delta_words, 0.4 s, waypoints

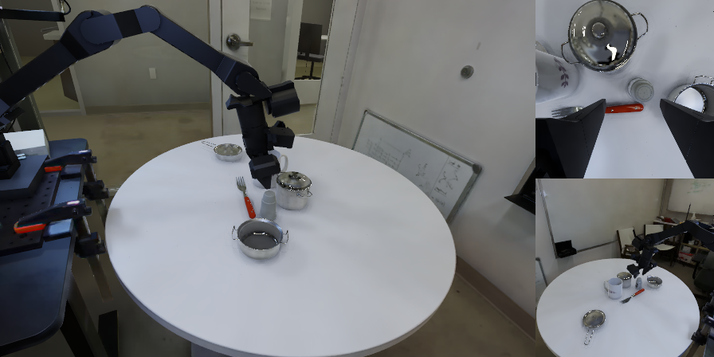R 18 358 603, 25 97 5, 17 0 -98, 63. Camera 465, 4 51 86, 100 -7 0

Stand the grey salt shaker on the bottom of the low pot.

R right 7 down 6 near 19 tipright 1 close 1
